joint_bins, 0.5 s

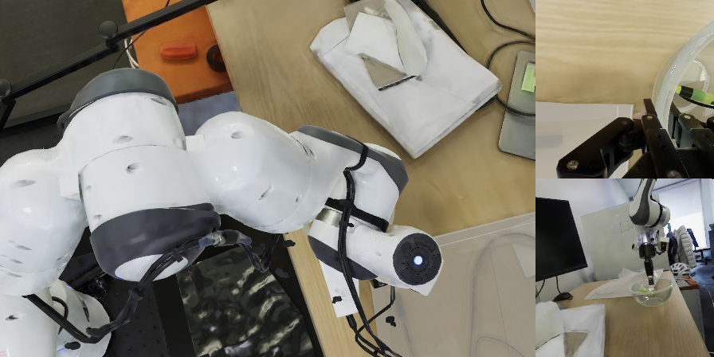R joints 0 27 -5 -127 42 145 -43, 525 2 59, 0 34 -94, -3 94 34, 15. Camera 261 -307 1297, 11 36 -93, 96 -29 0

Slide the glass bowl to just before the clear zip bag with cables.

128 128 128 128 128 128 128 0
